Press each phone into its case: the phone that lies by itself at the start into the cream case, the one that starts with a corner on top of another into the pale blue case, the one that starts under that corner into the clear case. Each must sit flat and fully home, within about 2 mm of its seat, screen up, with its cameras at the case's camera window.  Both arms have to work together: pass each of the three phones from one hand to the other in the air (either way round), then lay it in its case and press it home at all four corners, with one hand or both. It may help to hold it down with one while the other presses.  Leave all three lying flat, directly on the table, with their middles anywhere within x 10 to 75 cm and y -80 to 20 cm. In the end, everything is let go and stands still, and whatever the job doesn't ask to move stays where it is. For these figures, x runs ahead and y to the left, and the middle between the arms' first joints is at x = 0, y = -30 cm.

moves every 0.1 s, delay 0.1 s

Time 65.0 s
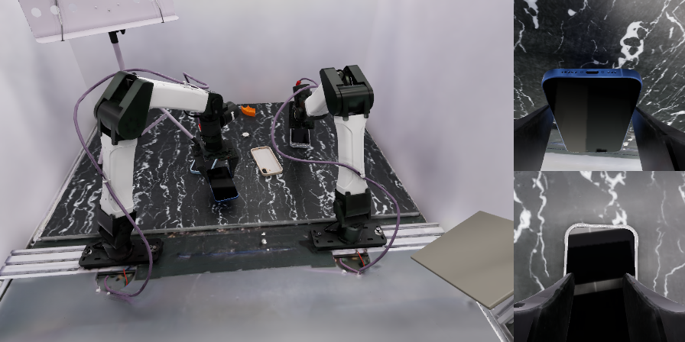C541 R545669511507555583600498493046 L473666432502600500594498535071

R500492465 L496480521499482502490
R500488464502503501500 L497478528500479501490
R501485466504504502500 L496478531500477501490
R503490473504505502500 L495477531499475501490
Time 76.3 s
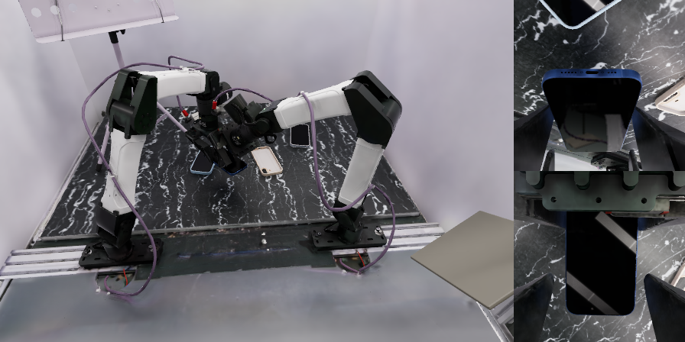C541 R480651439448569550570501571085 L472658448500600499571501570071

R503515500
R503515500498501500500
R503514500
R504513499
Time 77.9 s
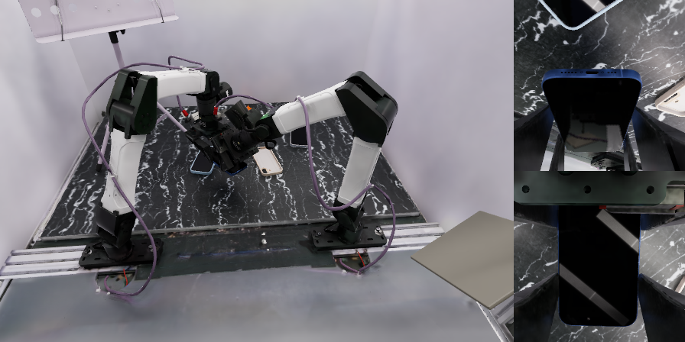C541 R481656439447569549570502571072 L472658448500600499571501571071

hold
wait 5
R501502499 L498497501500500500514
R502504498 L497494503500500500514
R502507498 L493487507500500500513
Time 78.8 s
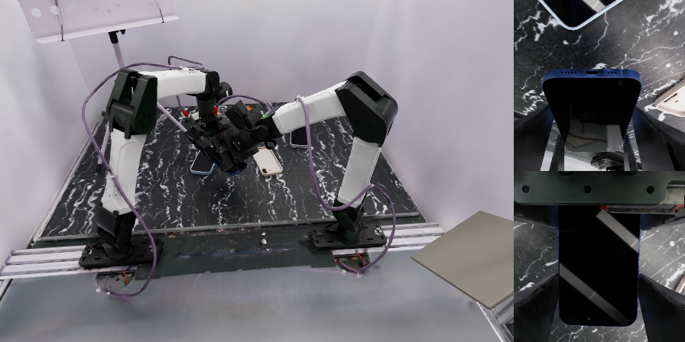C541 R481657439448570549570503571072 L473657449500600500571500570083

R501506498 L489483508
R501501503501502502490 L478486504498497502500
R503498507502504503490 L469492499496495503500
R511495516502509503490 L459497493495492503500
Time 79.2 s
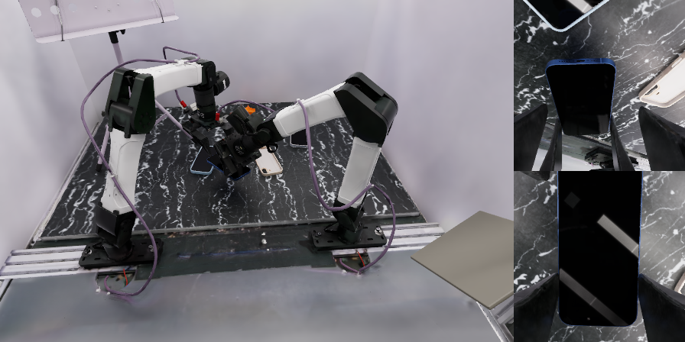C541 R484660437450572548570502571072 L471652454503600504570495571084

R520494525502513503490 L452494492495489502500
R526492531503516503490 L447490490497487501500
R520490525504513503490 L461487492499491500500
R523489525505514502490 L463487491500491500500
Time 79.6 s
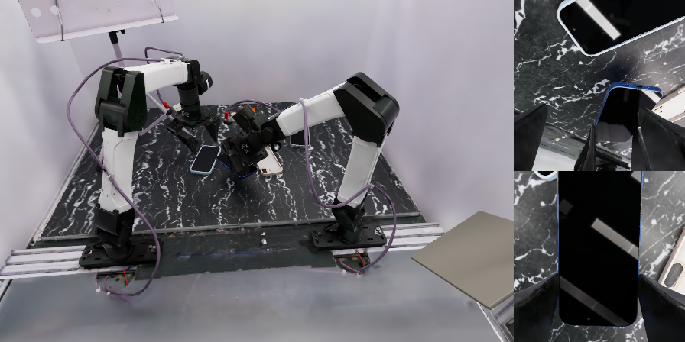C541 R492663444457574552579503562072 L456651455500600500559500580084

R525487527505515502490 L464489491499491500500
R531486532505518502490 L458492489498490501500
R536487535505520501490 L463492491498491501500
R536489532505519500490 L474493491499494501500
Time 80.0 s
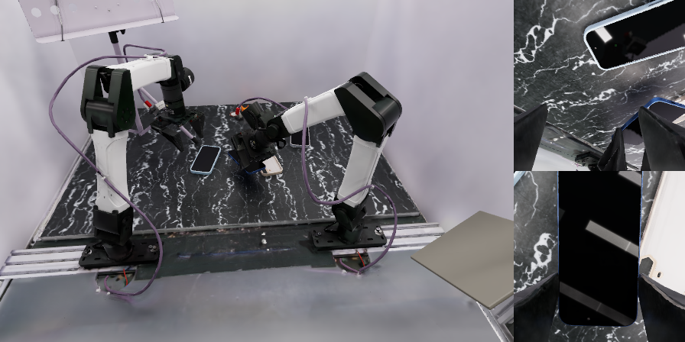C541 R498664450463574556585503552072 L447649455500600501552499585084

R530491526505516500490 L487495489
R525491521505513500490 L492497487498499500500
R516490515505509500490 L494497488
R510494511505507501490 L495497488
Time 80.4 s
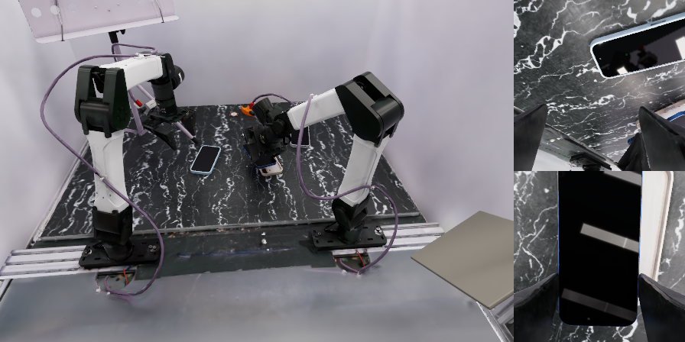C541 R508664457474575561592501538072 L443648455500600501549499587084

R506498509505505501490 L495497489
R505501508505504501490 L495497489
R503500511506504501490 L495497489
R501499513506504502490 L495497489
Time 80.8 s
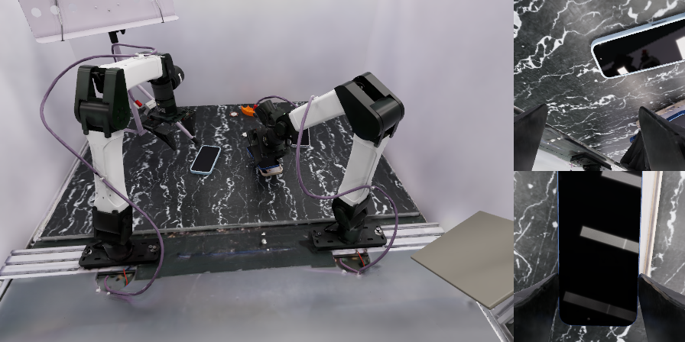C541 R510667456475575561593501537072 L442648455500600501549499587084

R500499513506504501490 L496497491
R501501513506504501490 L497498494
R502501512506504501490 L499500497
R502499511506504501490 L500502498
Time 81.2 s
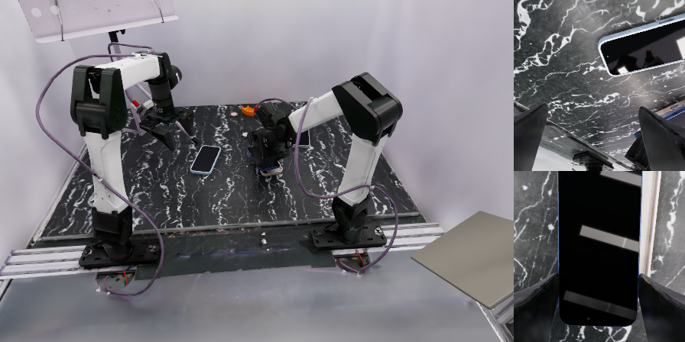C541 R510669457475575561593501536072 L441647453500600501549499587084

R501496511506504501490
R499493512506503501490
R499493511505503501490
R500493511505503501490
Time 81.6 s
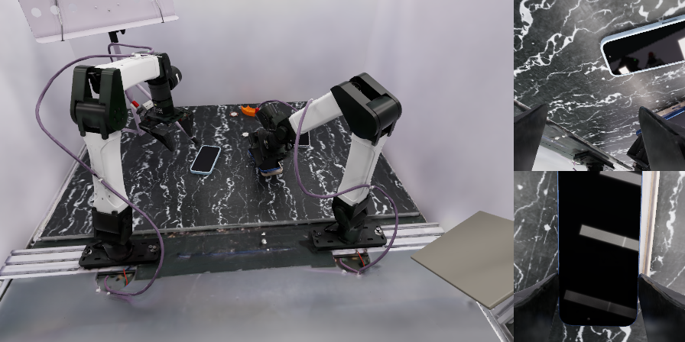C541 R510669457476575562593501536072 L441647452500600500549500587084

R500493510505503501490
R499493510505503501490
R499494507504502501490
R499496505
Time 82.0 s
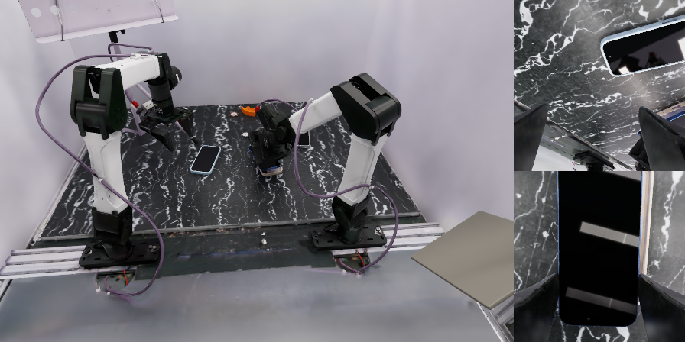C541 R510669459477573565594500534072 L441647452500600500549500587084

R499498502
hold
hold
hold
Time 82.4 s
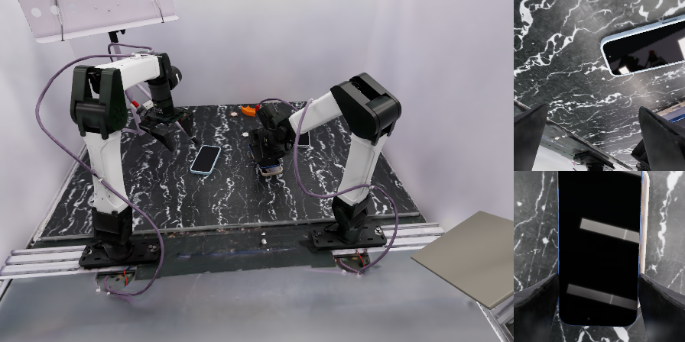C541 R510668460477571566594500533072 L441647452500600500549500587084

hold
R501501500
R501502501
R504505503
R505507504
R506508503
R504509501499499499490
R503510499
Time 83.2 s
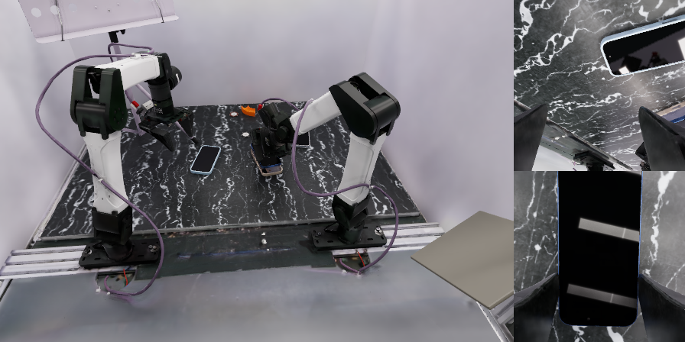C541 R512669462479571567595500530072 L441647452500600500549500587084

R501510498
R501510498
R501509497
R500509497
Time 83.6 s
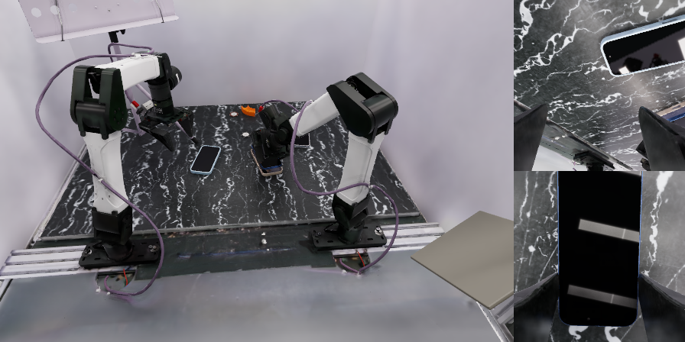C541 R512670462479571567595500530072 L441647452500600500549500587084

R500507497
R500506497
R500505497
R500504497
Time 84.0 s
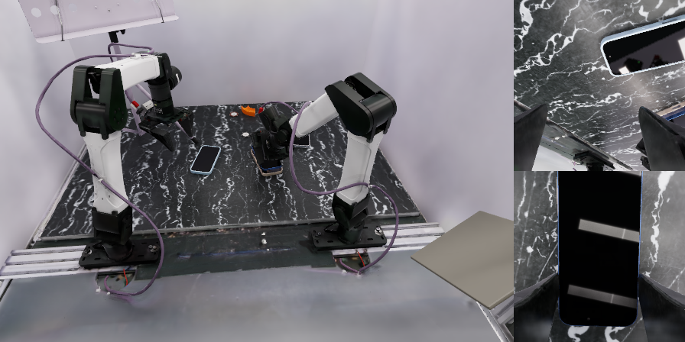C541 R512671462479571568595500530072 L441647452500600500549500587084

R500504497
R500503497
R499502498
R499501498
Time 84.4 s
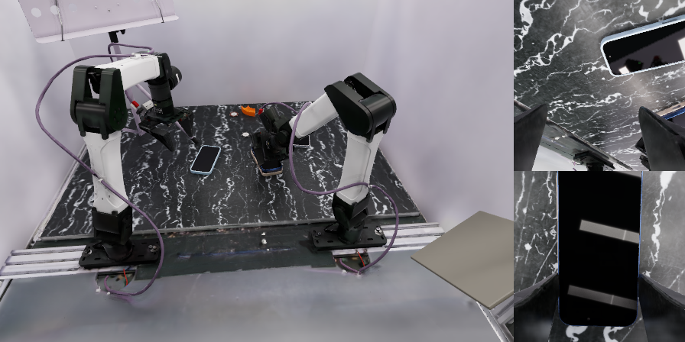C541 R513672461478571567595500532072 L441647452500600500549500587084

hold
hold
hold
hold
R500499500500500501514
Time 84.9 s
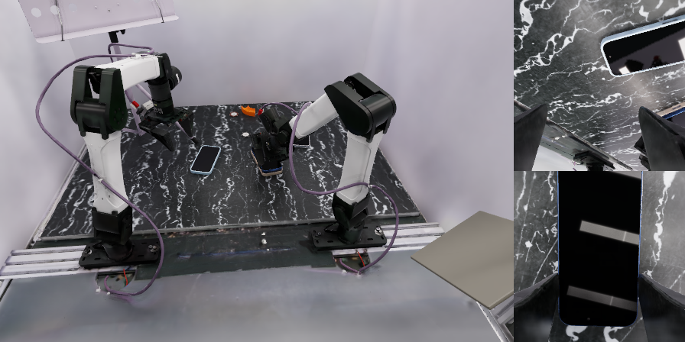C541 R512673461478572566595500532072 L441647452500600500549500587084

R500499500500500501514
R500499500500500501513
R501501499
R502502497
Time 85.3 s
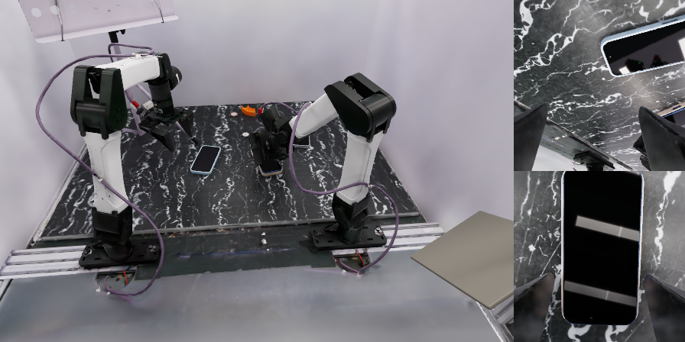C541 R512672462477570567595501532085 L441647452500600500549500587084

R502502497
R502502497
R502498497
R502494498
R502487498
R501479500
R496478513
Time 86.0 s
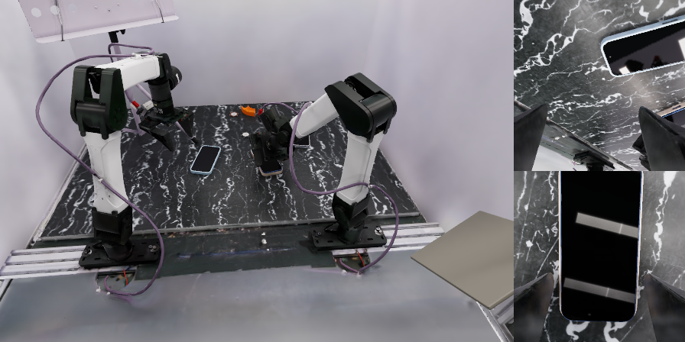C541 R513672461477572566595500532085 L441647452500600500549500587084

R490479526
R485484539502500500500
R483494544
R486501536499499497500
